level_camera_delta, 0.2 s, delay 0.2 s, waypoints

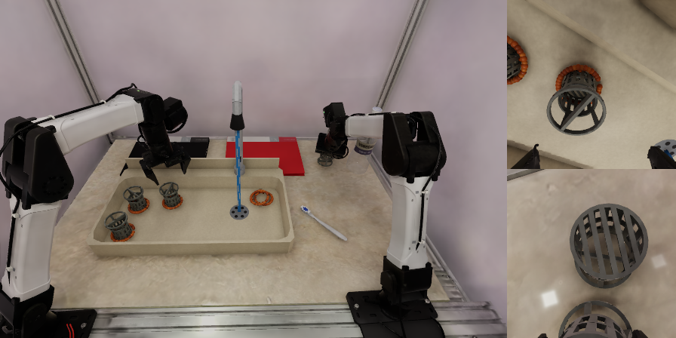R 300 567 755, 13 81 58, 96 4 -27, 46. L -239 508 539, 4 100 4, 83 -6 55, 77. Camera 638, 2 66 75, 100 -2 0

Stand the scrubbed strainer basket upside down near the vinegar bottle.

R507520494495501498455 L487498496497499503501
